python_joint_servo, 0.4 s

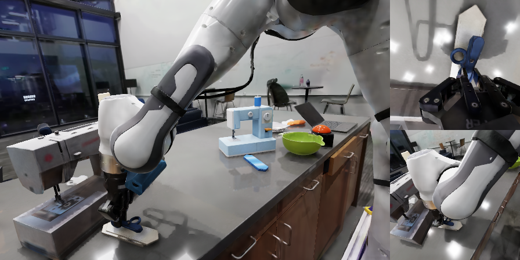R joints 23 22 12 -117 -9 149 8, 525 367 51, 14 9 -99, -55 84 0, 19. Camera 31 491 414, 74 -63 -25, -66 -75 -7
arm.servo_j([0.400, 0.388, 0.212, -2.045, -0.158, 2.595, 0.132])
arm.gripper.move(0.019)

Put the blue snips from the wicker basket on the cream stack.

arm.servo_j([0.419, 0.409, 0.185, -2.081, -0.181, 2.661, 0.192])
arm.gripper.move(0.000)
